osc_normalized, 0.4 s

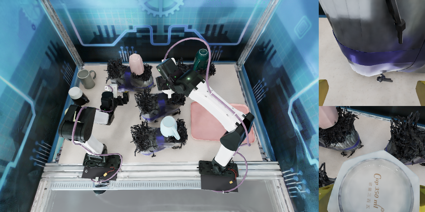R 332 -22 305, 69 15 -71, 29 -95 8, 75. L 391 282 85, 92 -1 -39, 2 -100 6, 93. Camera -197 -9 963, 50 3 -86, 7 -100 0

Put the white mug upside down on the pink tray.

[0.005, -0.017, 0.001, -0.005, -0.002, -0.009, -0.39, 0.000, 0.000, 0.000, 0.000, 0.000, 0.000, -1.00]
